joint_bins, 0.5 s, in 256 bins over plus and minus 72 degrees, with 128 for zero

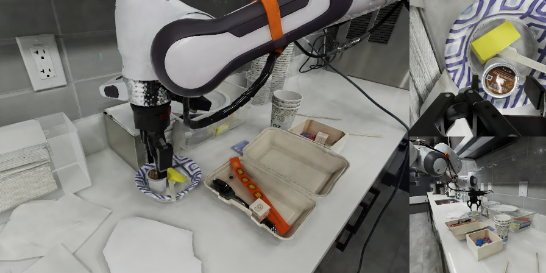R joints -2 49 28 -72 -24 115 -34, 715 218 68, 0 -1 -100, -89 46 0, 58. Camera 405 528 422, 44 -72 -53, -84 -54 4

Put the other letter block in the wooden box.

113 101 136 85 134 143 125 169
